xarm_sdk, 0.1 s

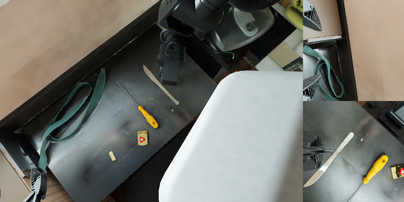R 346 -179 55, -11 14 -98, 76 65 1, 4. L 373 350 223, 78 -18 -60, -23 -97 0, 92. Camera 166 58 877, 18 -16 -97, -66 -75 0
right.set_servo_cartesian([346.1, -179.5, 54.6, 179.6, -10.5, 130.7])
right.set_gripper_position(38)
left.set_servo_cartesian([372.9, 350.2, 223.4, -179.7, -53.4, -13.6])
left.set_gripper_position(850)

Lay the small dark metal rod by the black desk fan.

right.set_servo_cartesian([349.6, -201.0, 53.6, 180.0, -10.2, 139.6])
right.set_gripper_position(0)
